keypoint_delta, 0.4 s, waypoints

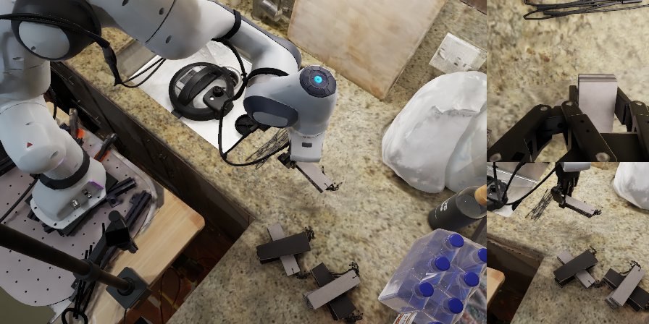R 142 926 420, 2 100 -1, 76 -1 64, 35. Camera 1157, 0 91 41, 100 0 0

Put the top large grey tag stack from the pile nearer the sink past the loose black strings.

R550533604525500520465501483
